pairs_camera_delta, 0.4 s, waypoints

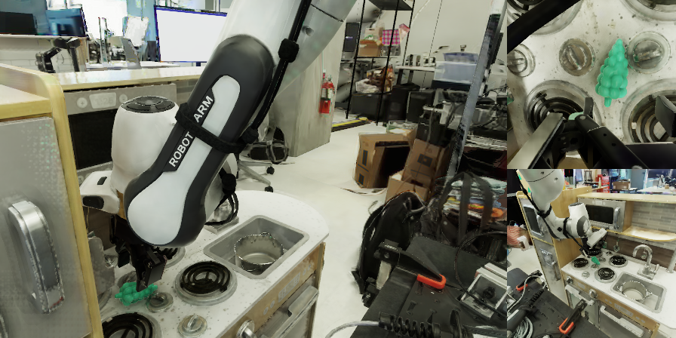R -223 195 618, -24 82 51, 70 52 -50, 60. Camera 496, 4 -93 -36

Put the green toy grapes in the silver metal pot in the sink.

position x=-15 y=+45 z=+35 rotation rx=+0.1 ry=+0.0 rz=-0.1 grip=-1
